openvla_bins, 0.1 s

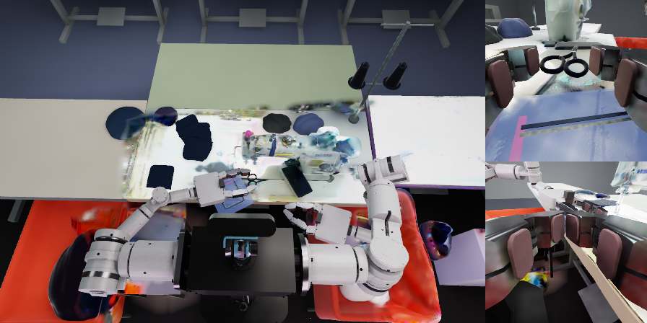R 195 223 1336, -91 -25 33, 38 -82 42, 17. L 43 93 1476, 95 -20 24, 29 85 -44, 73. Camera 1393, -1 -46 -89

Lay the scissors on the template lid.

128 128 128 128 128 128 43 124 128 128 128 128 128 181
